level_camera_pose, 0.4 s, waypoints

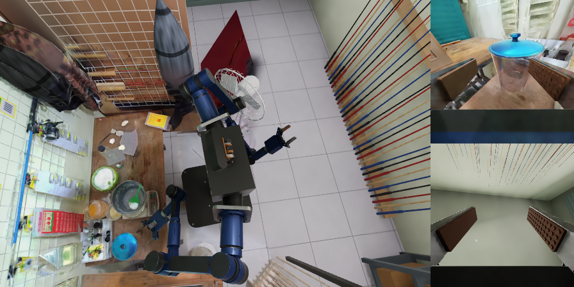R 433 1161 496, 63 -71 31, -19 25 95, 75. L -407 1360 -64, -68 30 -67, -68 7 73, 75. Camera 1516, 0 94 34, 100 0 0
R608790374563429531481525595075 L398840234432530433432507573075

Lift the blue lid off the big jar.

R597806379568436536476527593075 L384827231425518436435499576075
